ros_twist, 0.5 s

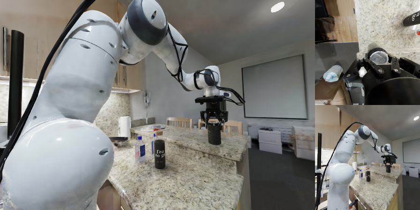R 635 -74 256, -2 0 -100, 3 100 0, 67. Camera -14 -266 387, 72 70 2, 70 -71 -4

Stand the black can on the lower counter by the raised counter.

twist: {linear: {x: -0.013, y: -0.023, z: -0.173}, angular: {x: -0.01, y: 0.00, z: 0.00}}
gripper: {position: 0.027}
